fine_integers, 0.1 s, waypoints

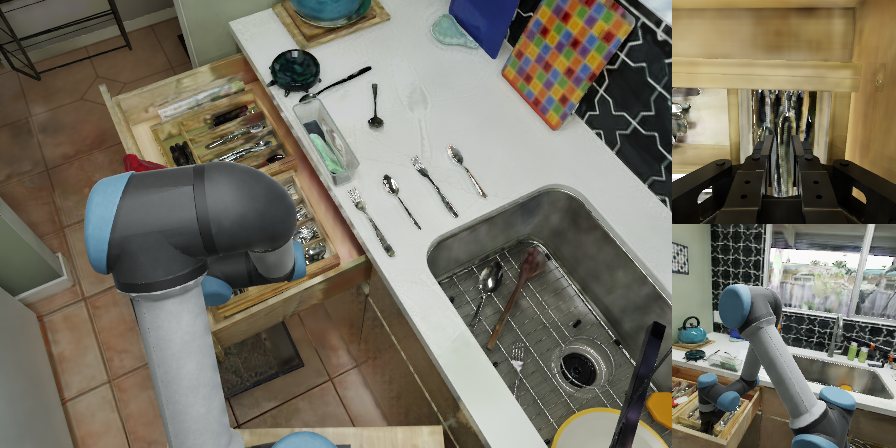R 466 209 -145, 0 0 -100, -44 90 0, 13. Camera -91 -41 1058, 51 -1 -86, -2 -100 0
46560,20934,-14489,-7059,30605,18,1317

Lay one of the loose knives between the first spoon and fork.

43400,19440,-14900,-7103,30796,1691,1312
